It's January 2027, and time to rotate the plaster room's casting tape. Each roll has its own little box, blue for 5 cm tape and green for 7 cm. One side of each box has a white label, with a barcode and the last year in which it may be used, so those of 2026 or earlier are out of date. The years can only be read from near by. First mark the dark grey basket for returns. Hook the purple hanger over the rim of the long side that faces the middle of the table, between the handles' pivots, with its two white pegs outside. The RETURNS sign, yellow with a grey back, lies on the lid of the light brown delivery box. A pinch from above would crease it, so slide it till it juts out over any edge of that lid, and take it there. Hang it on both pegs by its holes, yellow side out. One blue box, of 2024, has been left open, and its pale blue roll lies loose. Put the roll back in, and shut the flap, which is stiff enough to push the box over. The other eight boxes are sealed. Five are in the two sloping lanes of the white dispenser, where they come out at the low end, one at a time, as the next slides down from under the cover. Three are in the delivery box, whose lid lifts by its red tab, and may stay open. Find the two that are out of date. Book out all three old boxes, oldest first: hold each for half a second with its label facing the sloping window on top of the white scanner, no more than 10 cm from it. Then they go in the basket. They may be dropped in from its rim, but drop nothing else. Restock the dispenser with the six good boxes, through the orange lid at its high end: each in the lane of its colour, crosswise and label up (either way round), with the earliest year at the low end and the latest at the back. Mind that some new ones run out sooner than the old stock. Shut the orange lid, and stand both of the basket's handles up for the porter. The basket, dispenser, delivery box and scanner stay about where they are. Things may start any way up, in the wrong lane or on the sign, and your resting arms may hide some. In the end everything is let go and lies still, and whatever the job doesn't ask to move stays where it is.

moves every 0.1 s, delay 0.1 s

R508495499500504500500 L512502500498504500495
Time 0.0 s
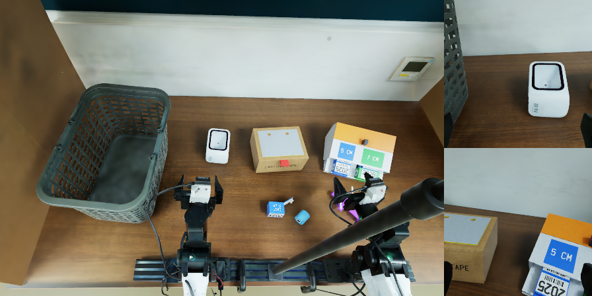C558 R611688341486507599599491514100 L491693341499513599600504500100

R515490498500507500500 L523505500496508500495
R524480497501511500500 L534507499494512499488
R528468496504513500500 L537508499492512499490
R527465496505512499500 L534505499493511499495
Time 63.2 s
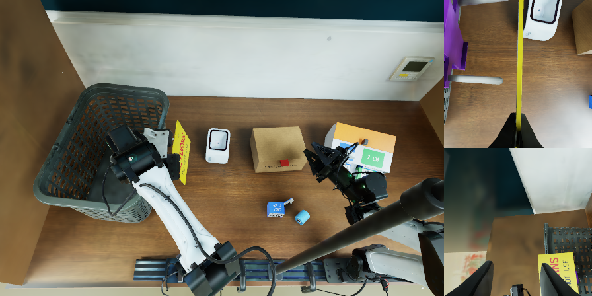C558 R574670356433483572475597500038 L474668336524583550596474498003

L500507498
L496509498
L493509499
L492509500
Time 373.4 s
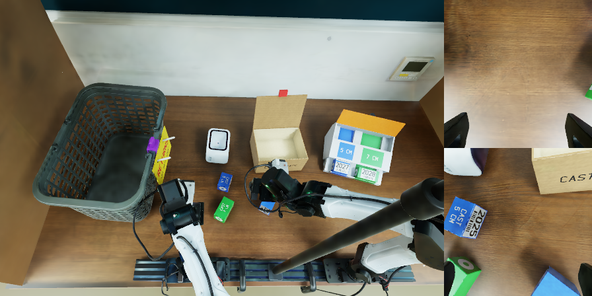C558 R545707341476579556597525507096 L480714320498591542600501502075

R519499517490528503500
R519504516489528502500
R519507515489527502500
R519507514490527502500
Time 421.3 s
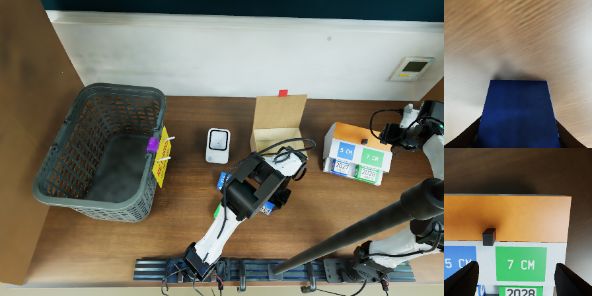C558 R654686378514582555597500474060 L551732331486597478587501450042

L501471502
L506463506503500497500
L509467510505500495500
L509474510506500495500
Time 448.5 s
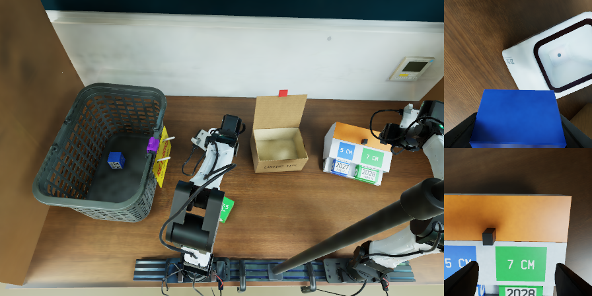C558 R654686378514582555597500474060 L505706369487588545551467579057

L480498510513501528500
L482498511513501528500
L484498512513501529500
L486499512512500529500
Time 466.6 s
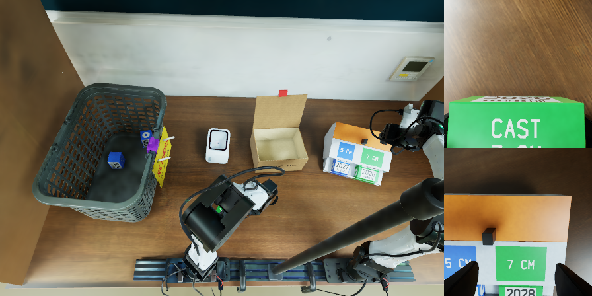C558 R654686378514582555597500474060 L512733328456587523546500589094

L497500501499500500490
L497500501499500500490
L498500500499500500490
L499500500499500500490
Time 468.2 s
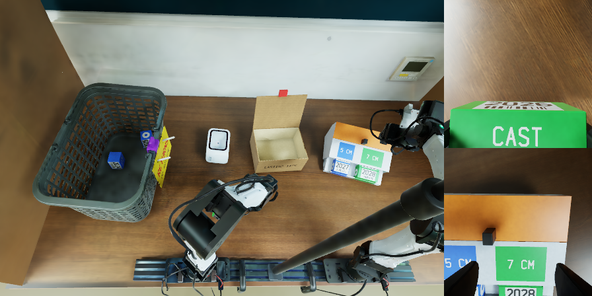C558 R654686378514582555597500474060 L509726327453586521547505588077

L507491506503499497500
L506492506503499497500
L505494504502499497500
L503497501
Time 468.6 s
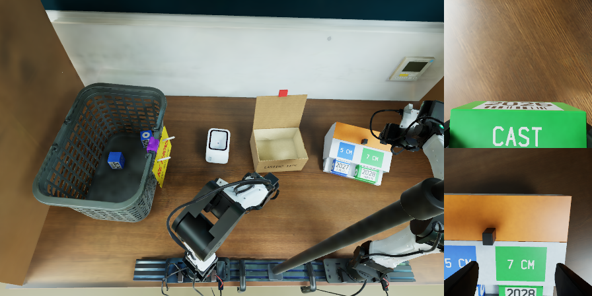C558 R654686378514582555597500474060 L510724328455586522547502588077

hold
hold
hold
hold
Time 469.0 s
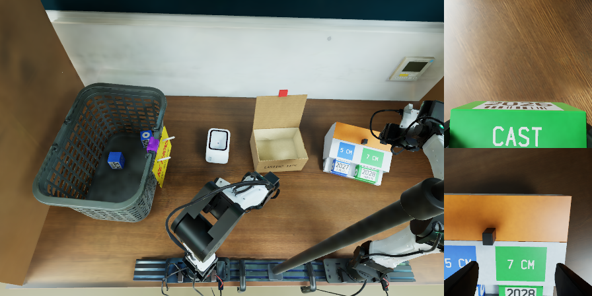C558 R654686378514582555597500474060 L511723328456587522547501588077

L498496502497506503500
L496493503492513506500
L495490506489518509500
L494489508487521511500
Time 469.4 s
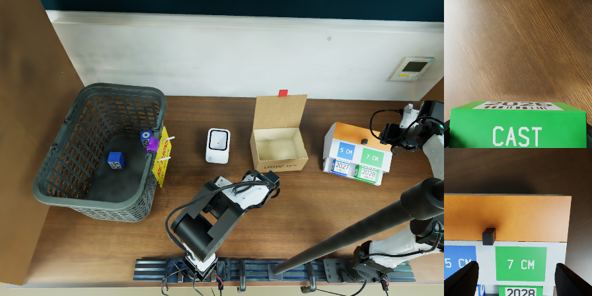C558 R654686378514582555597500474060 L511722328455587521551506586077

L493489509486523512500
L491491510485524513500
L490491512484524515500
L490490514484524515500
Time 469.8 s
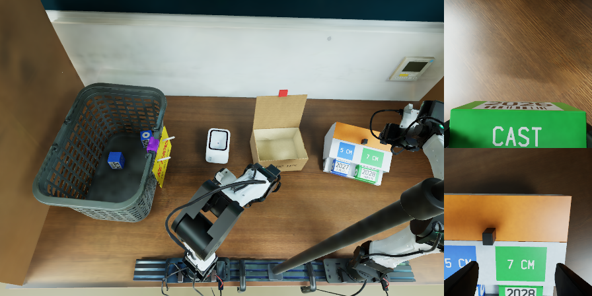C558 R654686378514582555597500474060 L510717330452586519564518575077

L490489517484525515500
L490489518484525515500
L489488520484525515500
L489488521484524516500
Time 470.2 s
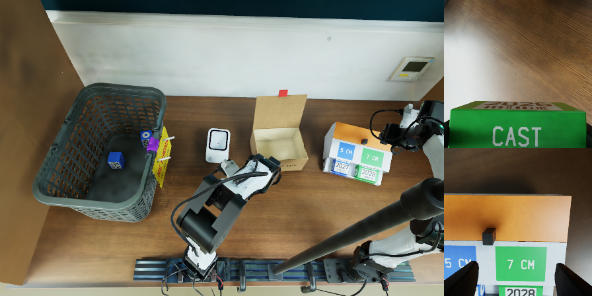C558 R654686378514582555597500474060 L509713334447583518575536556077

L489488523483524516500
L489488525483524516500
L489488527483524516500
L488488527483525516500
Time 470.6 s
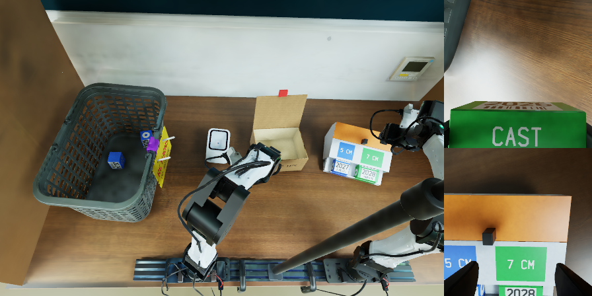C558 R654686378514582555597500474060 L507707342441579518579553531077

L488489529483525517500
L488490529482524517500
L488491530482524518500
L488491530482524518500
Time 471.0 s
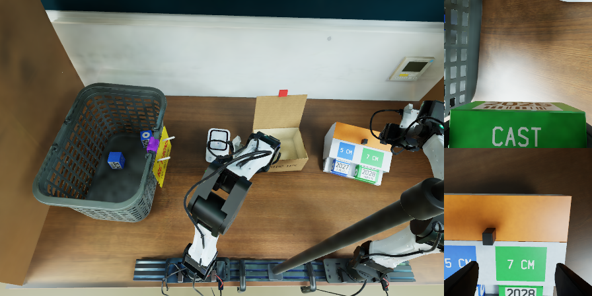C558 R654686378514582555597500474060 L505703350436574520577564506077

L487491530482524518500
L487492531482523518500
L488493530481523519500
L489495529481523519500
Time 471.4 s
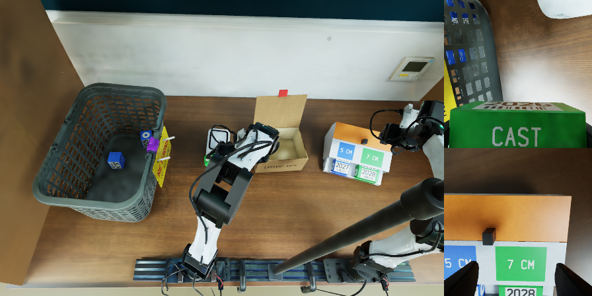C558 R654686378514582555597500474060 L503700359432569524567572481077

L490496528481523520500
L490496528481522520500
L491497528481522519500
L492498528481521519500
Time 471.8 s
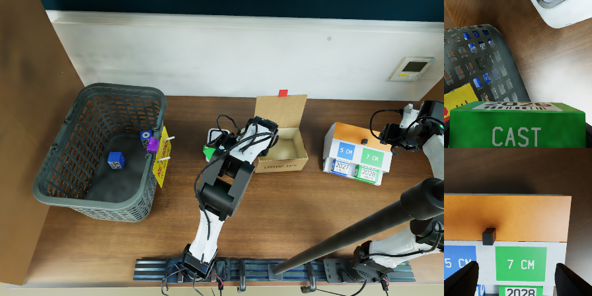C558 R654686378514582555597500474060 L502698367428563527550575456077

L493498527481521519500
L494499526481520520500
L495500524481520520500
L496501523481520520500
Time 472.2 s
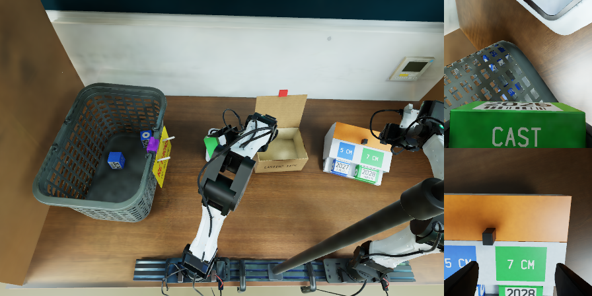C558 R654686378514582555597500474060 L501697374425558532529572437077

L497501522481519521500
L497501521480519521500
L500501520480519521500
L502501517481518521500
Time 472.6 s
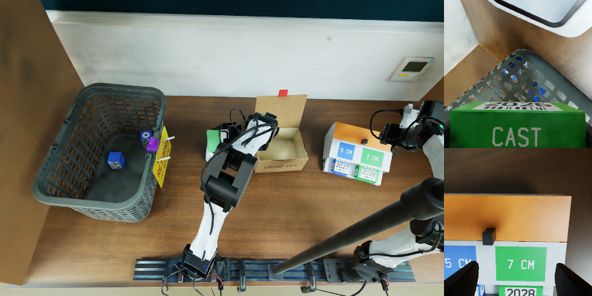C558 R654686378514582555597500474060 L502697379424553536509565424077

L501501513485513517500
L502502512486512517500
L503503513487512516500
L503503512488512516500
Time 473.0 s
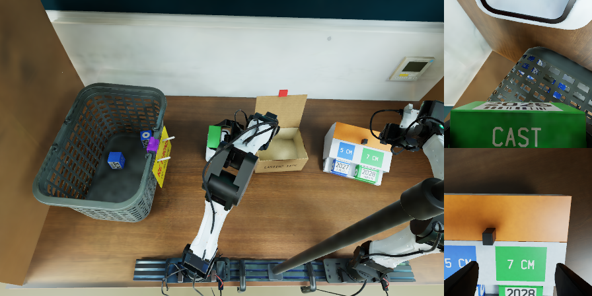C558 R654686378514582555597500474060 L502697383422549540488551415077

L504504511486512517500
L504505510485513518500
L505506509486512517500
L504506505489509514500
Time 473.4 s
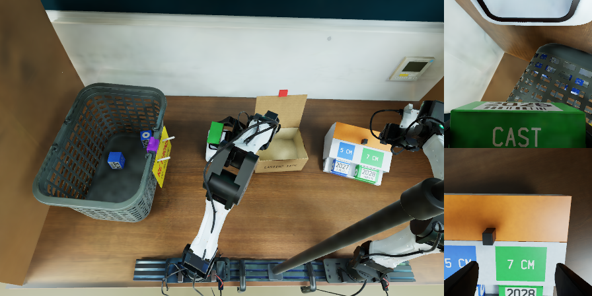C558 R654686378514582555597500474060 L503696386422545544475542413077

L502507501491506512500
L502508501494504509500
L502509500496503508500
L502509500497502507500
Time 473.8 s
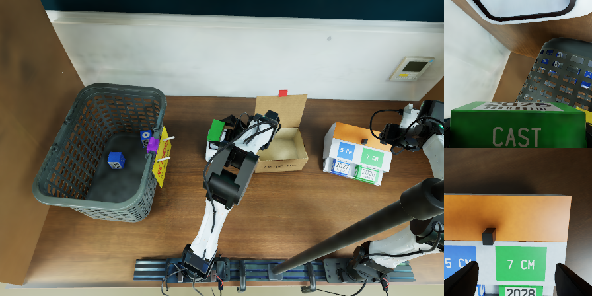C558 R654686378514582555597500474060 L504696387422544545469535412077

L502509500497502507500
L502508500497501505500
L501505499498501504500
L500502499
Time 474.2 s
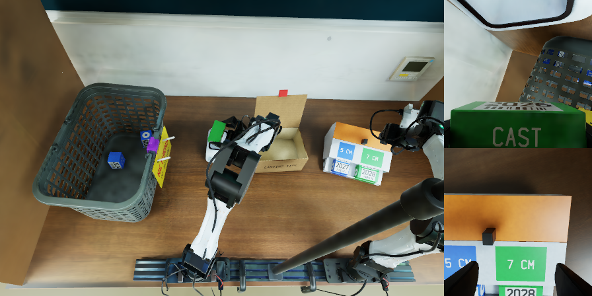C558 R654686378514582555597500474060 L504697387421541545466532412077

hold
hold
hold
hold
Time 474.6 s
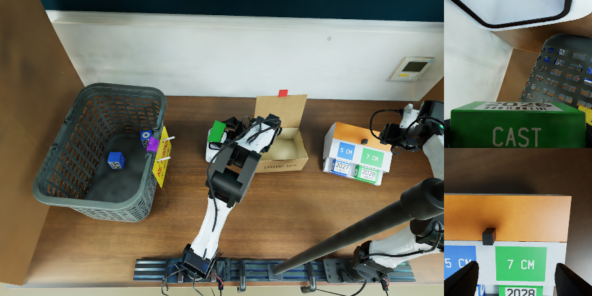C558 R654686378514582555597500474060 L504698387420539545465530412077

L498492502501499497500
L495484505502499495500
L491467508504499490500
L489451511507499485500
L482431513510499478500
L476418512513499475500
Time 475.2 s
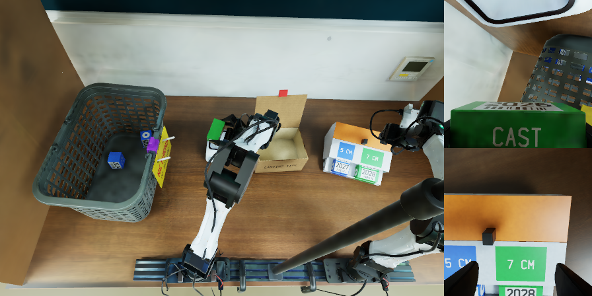C558 R654686378514582555597500474060 L503696388421543545465530411077

L469417507513500473500
L465424502511501473500
L461433496510501473500
L460439493510502473500
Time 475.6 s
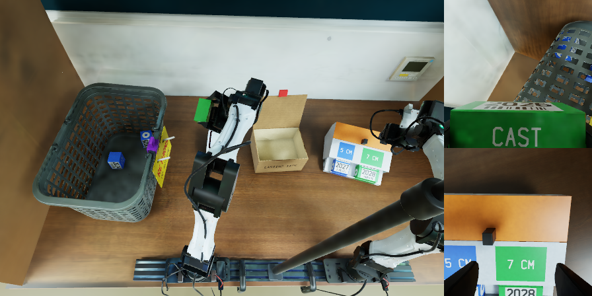C558 R654686378514582555597500474060 L491671392432555548479548415077

L459443488512503473500
L458445485513504472500
L463452483513504474500
L470459483513505477500
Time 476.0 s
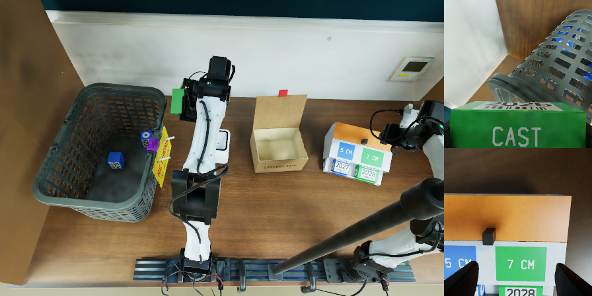C558 R654686378514582555597500474060 L476659389442565548493556417077

L477465484512506479500
L478470483512506479500
L477470481514505479500
L479469480514505480500
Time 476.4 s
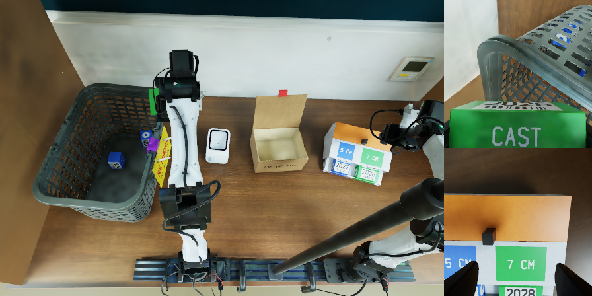C558 R654686378514582555597500474060 L460654383454573551509561421077

L480473479515505481500
L481477479515505480500
L484480480514506481500
L486488480514506481500
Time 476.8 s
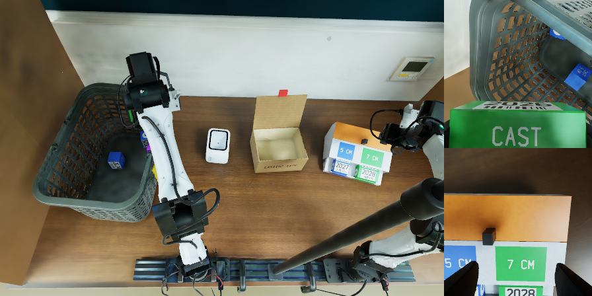C558 R654686378514582555597500474060 L446651376463576554523564426077

L488494481513507481500
L489496481513506481500
L490498483515506482500
L492501483515507482500
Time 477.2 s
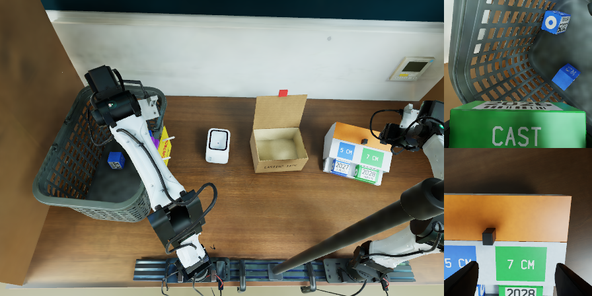C558 R654686378514582555597500474060 L435655368474578556536562430077

L494503483515507483500
L496505486516507484500
L498508488516507485500
L503503492515507488500
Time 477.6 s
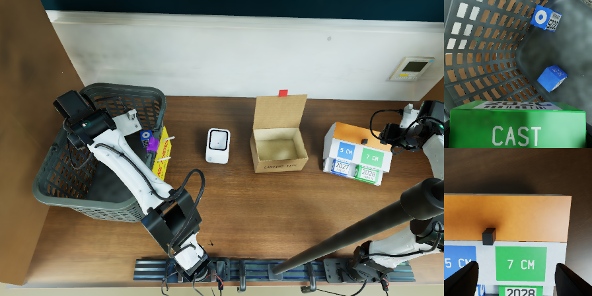C558 R654686378514582555597500474060 L426664360486579560548558435077

L506501495514507491500
L507502498514507492500
L509505500512506494500
L511505502512506496500
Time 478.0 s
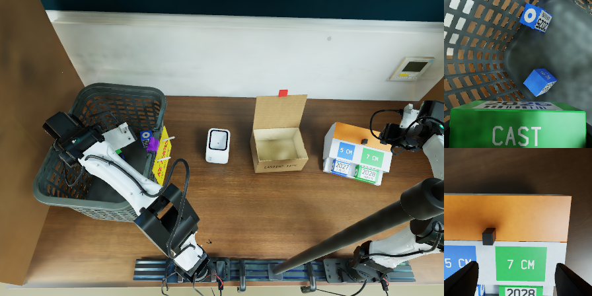C558 R654686378514582555597500474060 L423673357493578563553556436077

L513494504511506498500
L512484503510505498500
L510475504511504500500
L509474504511504500500
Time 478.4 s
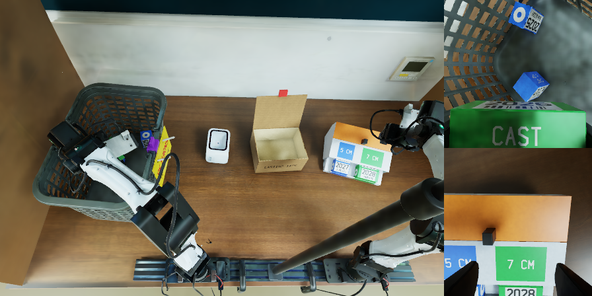C558 R654686378514582555597500474060 L424680356496578563553555436077

L509475504511504499500
L509476504511504499500
L509479504509504499523
L508485505507504498523
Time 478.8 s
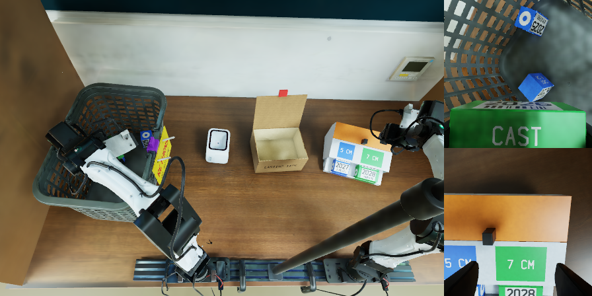C558 R654686378514582555597500474060 L424676356495575566552558438081

L505492505505503498513
L501498503502501498500
hold
L498501501
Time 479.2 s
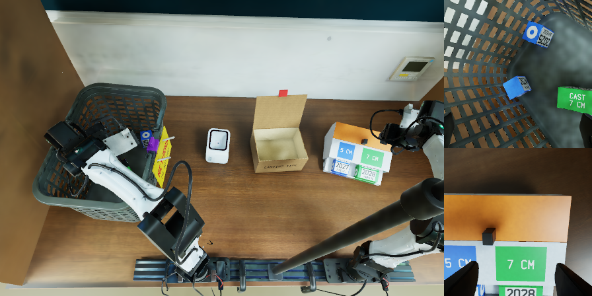C558 R654686378514582555597500474060 L426673357498571571551561440099

L498493499
L498485497
L498473494
L498467492
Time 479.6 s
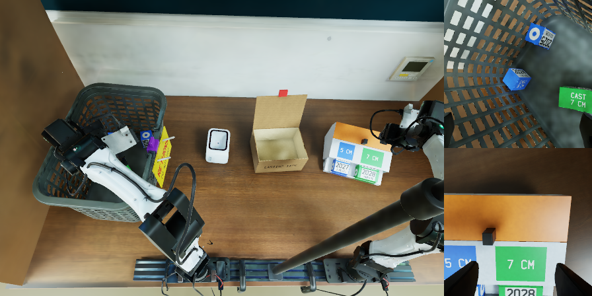C558 R654686378514582555597500474060 L427669356498571571551561440099

L497469494
L496476496
L496491498
L496501500
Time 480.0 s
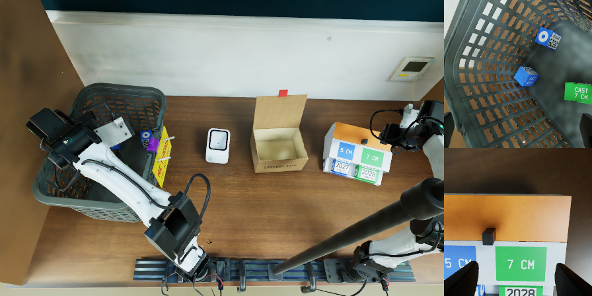C558 R654686378514582555597500474060 L427656354497570571551563441099

L497507501
L498508501
L498508501
L498507501
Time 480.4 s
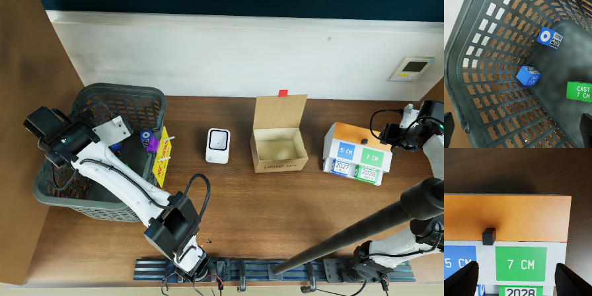C558 R654686378514582555597500474060 L427655354497570572551563441099

L498506501
L499504500
hold
hold
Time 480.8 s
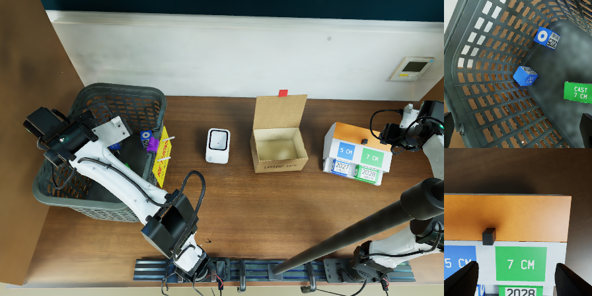C558 R654686378514582555597500474060 L426657354498571571552561440099

hold
L504496509500496495493
L509492518499492490493
L513489526499486486486
L516490530498483482489
L518494530498479479483
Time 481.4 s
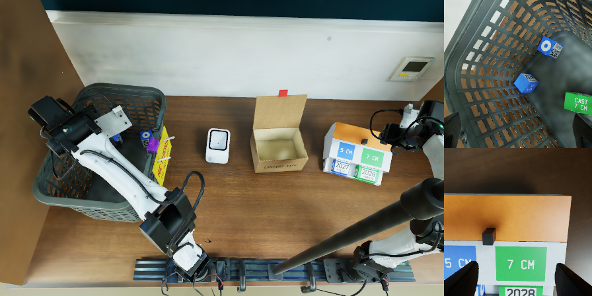C558 R654686378514582555597500474060 L429653360500571570559557443085

L518496531497478478488
L521500532497477478483
L523501532497477478488
L524504532498477478487
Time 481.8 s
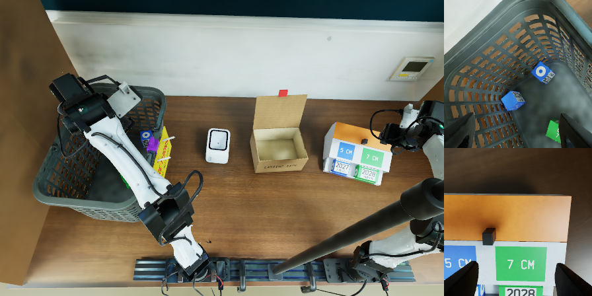C558 R654686378514582555597500474060 L437652370503573569577542452063

L524504533498477479492
L516504524498481484500
L517507525499481485500
L518508528500481486500
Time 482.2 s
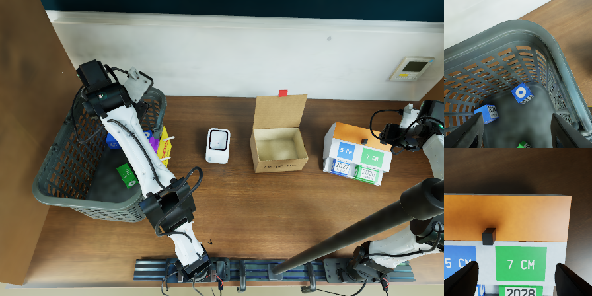C558 R654686378514582555597500474060 L445653379505574567590525465053

L520510524499484486500
L521519521497484485500
L517523520497485486500
L517524519496486487500
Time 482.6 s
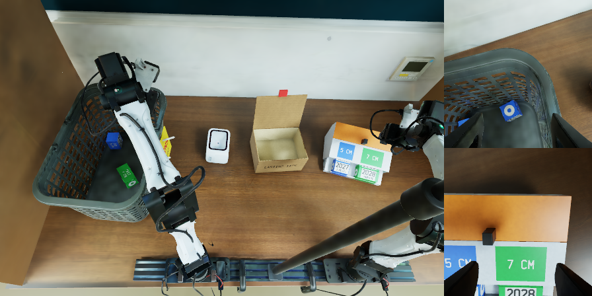C558 R654686378514582555597500474060 L452652387505571570596516477053

L512520513496489490500
L509519511497490491500
L508519510497491493500
L508518508497493494500
